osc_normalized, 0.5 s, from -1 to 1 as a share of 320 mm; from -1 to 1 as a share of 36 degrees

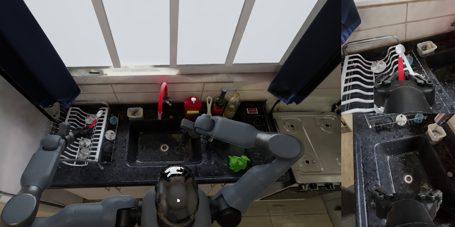R 394 -33 165, 11 42 -90, 97 -24 0, 102. L 497 507 180, 68 -21 -71, -31 -95 -2, 17. Camera -84 23 1232, 54 -2 -84, -3 -100 0

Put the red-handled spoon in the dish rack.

[0.000, 0.000, 0.000, 0.000, 0.000, 0.000, -1.00, 0.051, 0.127, -0.122, -0.028, -0.020, 0.209, 1.00]
